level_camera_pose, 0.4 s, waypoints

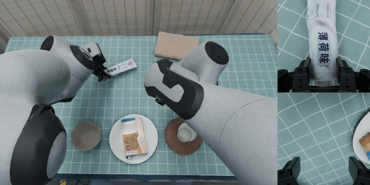R 72 710 309, -32 94 10, -43 -5 -90, 65. L -171 798 450, 40 89 19, 43 0 -90, 32. Camera 855, -2 92 40, 100 3 0
R518677327468594510457495410065 L457700362540589519543500410032

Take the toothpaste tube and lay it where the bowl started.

R510678342462592506474496404066 L470694362544589509521499402000
